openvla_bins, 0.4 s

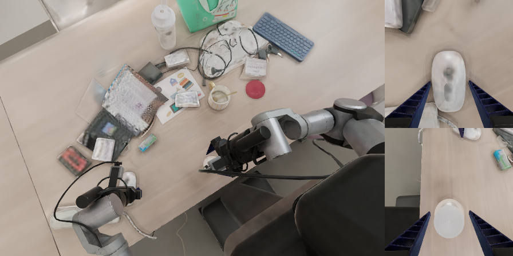R 78 130 809, -49 43 75, -50 -85 16, 79. L -259 242 881, 1 -3 100, 100 1 -1, 80. Camera 928, 0 -18 -98

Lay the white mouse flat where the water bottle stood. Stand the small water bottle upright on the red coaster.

128 127 128 129 128 128 148 128 128 127 127 127 128 150
